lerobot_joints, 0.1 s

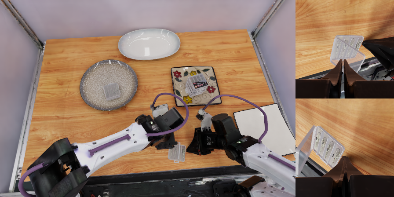R joints 24 74 21 -8 -29 22, 167 -133 15, 20 61 -77, 23 -79 -57, 0. L joints -58 104 69 -33 4 -64, 177 -52 60, 13 -35 -93, 9 -93 36, 0. Camera 50 43 795, 40 -1 -91, -2 -100 0
{"right_j1.pos": 24.0, "right_j2.pos": 73.8, "right_j3.pos": 21.4, "right_j4.pos": -7.8, "right_j5.pos": -28.8, "right_j6.pos": 22.5, "right_grip.pos": 0, "left_j1.pos": -57.5, "left_j2.pos": 104.0, "left_j3.pos": 69.3, "left_j4.pos": -33.4, "left_j5.pos": 3.8, "left_j6.pos": -64.4, "left_grip.pos": 0}

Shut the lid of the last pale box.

{"right_j1.pos": 24.4, "right_j2.pos": 74.4, "right_j3.pos": 20.4, "right_j4.pos": -7.3, "right_j5.pos": -27.0, "right_j6.pos": 22.5, "right_grip.pos": 0, "left_j1.pos": -59.9, "left_j2.pos": 109.8, "left_j3.pos": 72.6, "left_j4.pos": -31.3, "left_j5.pos": 2.4, "left_j6.pos": -66.8, "left_grip.pos": 0}
